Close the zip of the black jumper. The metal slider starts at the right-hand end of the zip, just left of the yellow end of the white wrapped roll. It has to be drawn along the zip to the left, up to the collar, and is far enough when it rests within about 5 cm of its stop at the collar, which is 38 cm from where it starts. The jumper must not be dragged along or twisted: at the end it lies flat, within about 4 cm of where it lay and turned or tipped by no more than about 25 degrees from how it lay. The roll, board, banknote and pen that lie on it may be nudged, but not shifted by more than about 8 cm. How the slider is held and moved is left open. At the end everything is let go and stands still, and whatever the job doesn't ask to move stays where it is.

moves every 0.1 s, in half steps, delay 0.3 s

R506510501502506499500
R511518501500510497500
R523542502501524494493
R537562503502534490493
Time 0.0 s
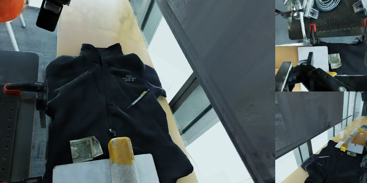C546 R478543315478594472481524595088e387443292

R547582503503542487487
R549590503505548488494
R538572505505540491495
R539572507505540491494
R542572507504544489494
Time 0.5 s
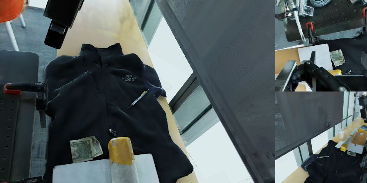C546 R483551316478594475497525597077e392443293

R535560508504538489494
R536566506504540489494
R542572507505544488493
R534560506505536491495
R538568505505540491494
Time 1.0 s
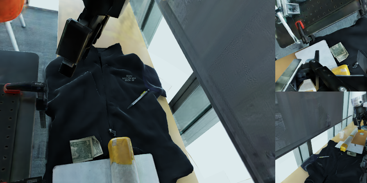C546 R490564316479596481521523595068e402445294

R541574505504544489494
R536562506505538491495
R538568505505540491494
R544572506504544489494
R539558507505536491494
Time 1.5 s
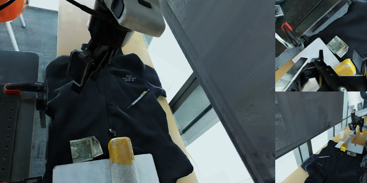C546 R496577317482597487544520587055e412447295

R542566507505538491491
R549570506504544489494
R544558506505538491495
R548566507505540491500
R553572508504542489500
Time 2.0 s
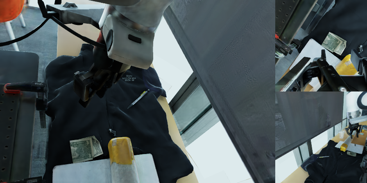C546 R502589318486599492564515575045e421450296

R545560507502536490500
R548568507502538490500
R550570508502542490500
R546560509502536490500
R543558508502534490500
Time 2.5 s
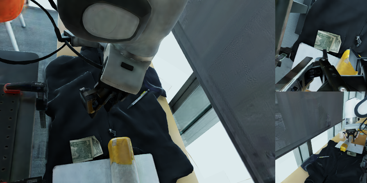C546 R508601318490599496580510559043e431455296

R540552511504530492500
R537546511502528493500
R533540509502526493500
R530534509502522493500
R526528507501518494500
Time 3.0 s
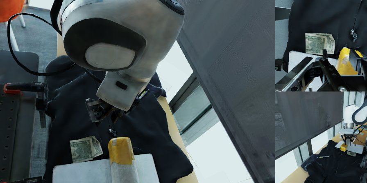C546 R514611318495600499591505541043e439461298

R524524507501516494500
R524520507502514496500
R522520505502514496500
R522520505502514496500
R519516505502512496500
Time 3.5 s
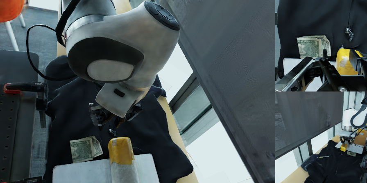C546 R517617319498600499595503531043e444465299

R515512506502508496500
R512506505500506497500
R511502504500506497500
R511502504
R510502502
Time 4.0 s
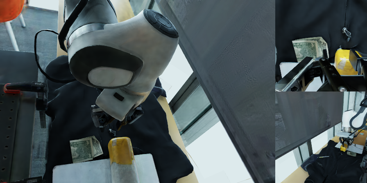C546 R519620319499600500596501527043e446467300

R508502504
R504502502
hold
hold
hold
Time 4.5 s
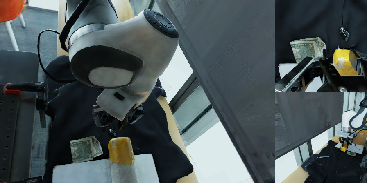C546 R520620319500600500597500525043e446468301

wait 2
R512526508
R524548514
R528558518
R530566517
R527562514
R525554511
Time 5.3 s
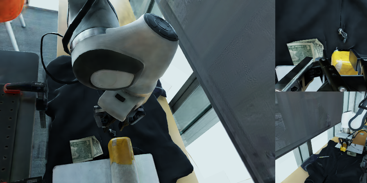C546 R522622320500600500597500524043e448470302

R520542509500502500500
R515528506
R511522504
R508518504
R507518502
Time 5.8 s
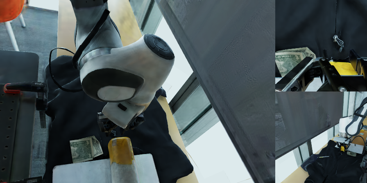C546 R525633323500600500597500524043e454478304

R507520502
R507520502
R505520503
R504514502
R504508502
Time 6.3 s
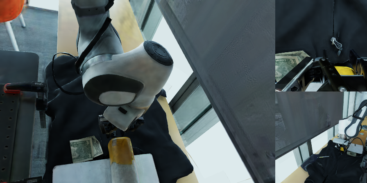C546 R526636323500600500597500524043e456481304

R503504500
hold
hold
hold
R500500503500500500460
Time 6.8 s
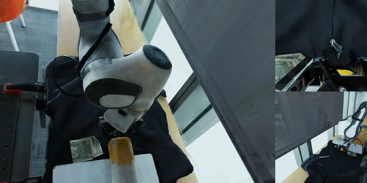C546 R527638323500600500597500524043e457483305

R500500503500500500460
R500500503500500500460
R500500500500500500468
R500500500500500500477
R500500500500500500486
R499500506500500500489
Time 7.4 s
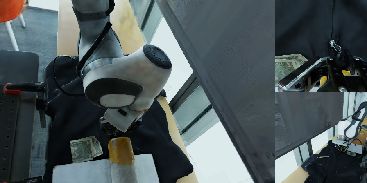C546 R527638324500600500597500524018e457483305

R497500513500500500489
R493498532500500500489
R488498551
R481498575
R479498590
R477498597
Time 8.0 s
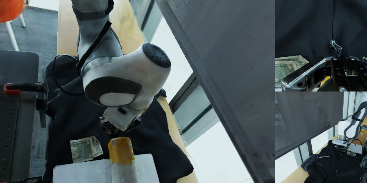C546 R527638325500600500597500524011e457484306

R476496600
R483496576
R481496575
R481496578
R485496564
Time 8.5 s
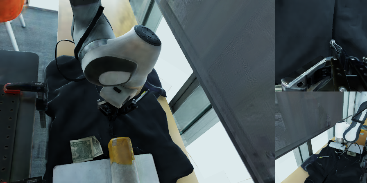C546 R523638341501600501597499524011e455484314

R483496571
R481496578
R484494565
R483494574
R481494581
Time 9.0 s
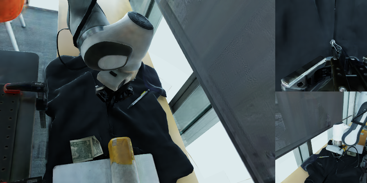C546 R519638354501600501597499524011e452485320

R484494565
R483494574
R482492579
R484492565
R483492574
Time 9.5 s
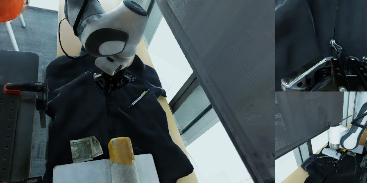C546 R516638368501600501597498524011e450487327

R482492579
R484492565
R483492574
R482490579
R485492564
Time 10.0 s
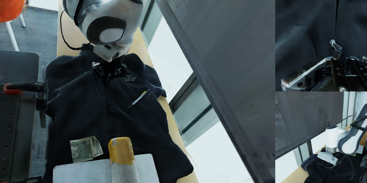C546 R513638381501600501597498524011e448489332

R485492572
R483492574
R487492563
R487492560
R488492554
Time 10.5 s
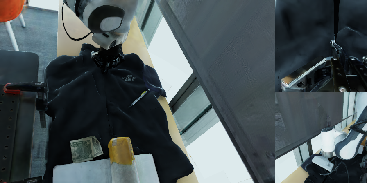C546 R510638394501600501597498524011e445492338

R490492550
R492494538
R494494531
R495494525
R496494524
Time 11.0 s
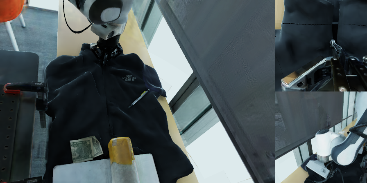C546 R507637405501600501597498524011e443495342

R497494521
R497494521
R497494518
R497494518
R497494513
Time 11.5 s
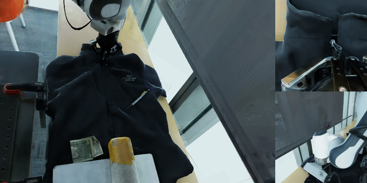C546 R506637410501600501597498524011e442497344

R501494507
R501496502
R503496500
R502496499
R502494499
